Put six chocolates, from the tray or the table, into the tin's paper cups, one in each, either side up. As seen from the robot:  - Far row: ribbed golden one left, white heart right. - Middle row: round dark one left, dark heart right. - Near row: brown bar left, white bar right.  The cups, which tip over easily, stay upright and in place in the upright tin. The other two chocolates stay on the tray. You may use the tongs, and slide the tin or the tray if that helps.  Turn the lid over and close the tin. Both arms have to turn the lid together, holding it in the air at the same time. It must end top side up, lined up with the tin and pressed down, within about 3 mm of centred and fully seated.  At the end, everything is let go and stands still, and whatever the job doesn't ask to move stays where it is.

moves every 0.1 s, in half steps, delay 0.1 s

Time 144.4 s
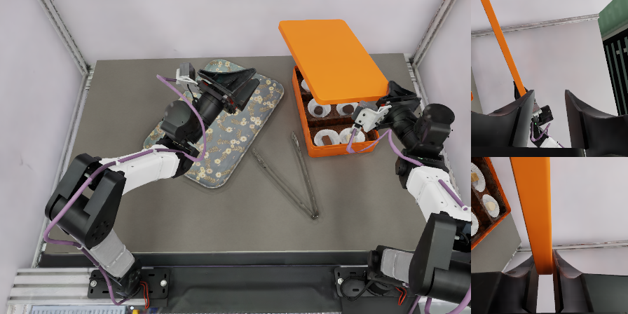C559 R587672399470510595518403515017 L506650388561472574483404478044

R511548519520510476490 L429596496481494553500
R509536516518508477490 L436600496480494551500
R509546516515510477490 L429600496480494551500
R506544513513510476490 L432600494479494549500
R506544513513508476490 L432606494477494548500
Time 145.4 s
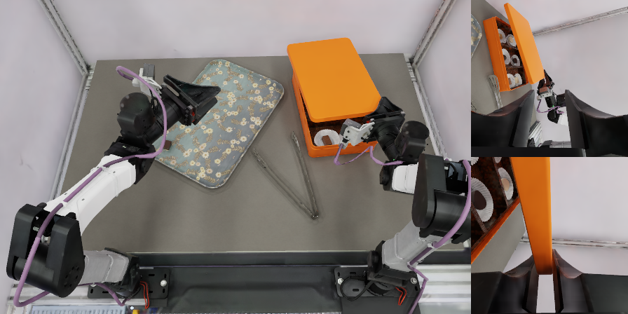C559 R591694406479511597502401512017 L484660384564504577522403486044

R497520500504504488490 L468562500489496522500
R496514498505504489490 L474558501489496520500
R497512500505502489490 L473558504489496520500
R497514500505502489490 L470558506488494518500
R496514498505502489490 L469554505488494518500
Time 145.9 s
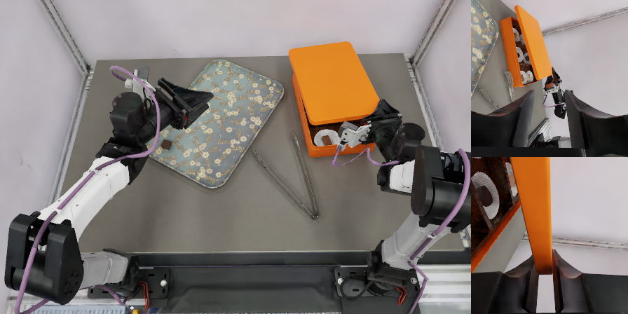C559 R592698407481513597499401513017 L480663382563511577530405489044

R496506498506502491490 L475548506492494516500
R495498496507502493490 L482542505492496513500
R494494495508500494490 L489540508493496510500
R494492495507500495490 L489538508494496509500
R494496495505500494490 L488536511494496509500
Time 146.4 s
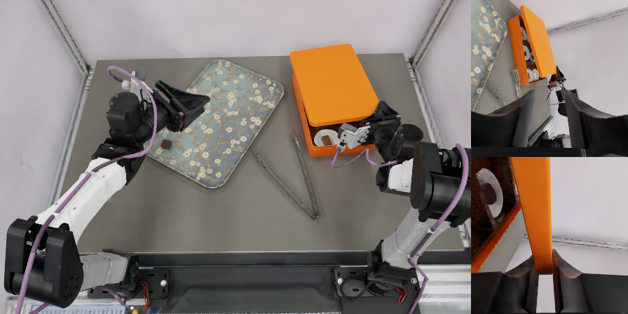C559 R592700407482514597497401513017 L478665382562515577534406490044

R494498495504500495490 L488534511494494509500
R494498495 L490534510493496507500
R495500496 L491530509493496505500
L496526508494496502500
L497522507494496502500
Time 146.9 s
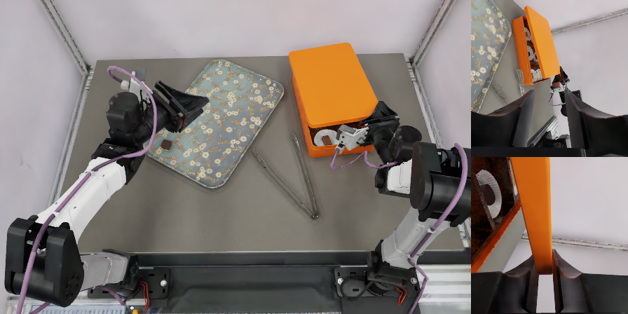C559 R591699407482512598495401511017 L477667382562517577537407491044

L500514503
L498504501
hold
hold
hold
